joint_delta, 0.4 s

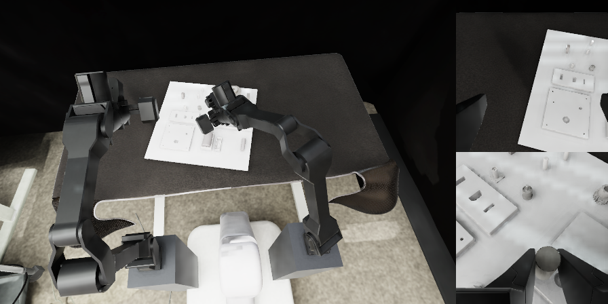R joints 30 119 80 -8 1 1, 471 19 78, 61 34 -72, 48 -88 0, 13. L joints 0 71 74 -44 0 0, 357 254 286, 75 1 -66, 1 -100 0, 86. Camera -116 7 841, 49 -2 -87, -9 -100 -2

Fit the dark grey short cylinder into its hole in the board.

R606585663363496498487
